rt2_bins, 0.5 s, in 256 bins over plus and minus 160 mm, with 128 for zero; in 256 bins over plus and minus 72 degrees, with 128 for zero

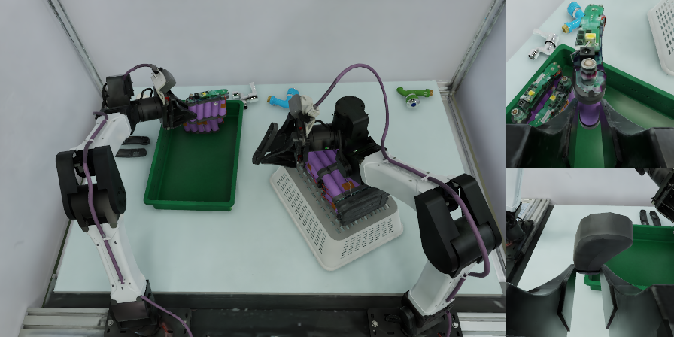R 314 23 259, -9 100 -1, 100 9 -2, 25. L 519 229 171, 44 -86 -25, -89 -46 2, 21. Camera -177 4 963, 54 6 -84, 2 -100 -6

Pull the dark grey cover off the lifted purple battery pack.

0 128 128 128 128 128 128 255 127 122 77 128 126 132 255
